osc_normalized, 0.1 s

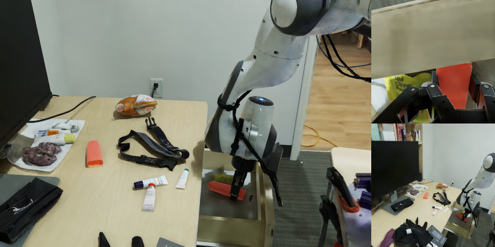R 365 -405 -197, 13 -2 -99, 14 99 0, 41. Camera 315 563 631, 18 -84 -51, -98 -21 0

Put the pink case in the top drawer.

[-0.001, 0.002, -0.003, 0.000, 0.000, 0.000, -0.25]
